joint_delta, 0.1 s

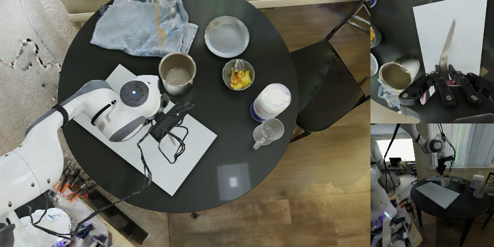R joints -14 5 6 -119 1 131 -91, 587 -81 249, 11 -1 -99, -99 10 -11, 27. Camera 455 -314 1327, 15 12 -98, 63 -78 0

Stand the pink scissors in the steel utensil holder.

R478568514672647410440473
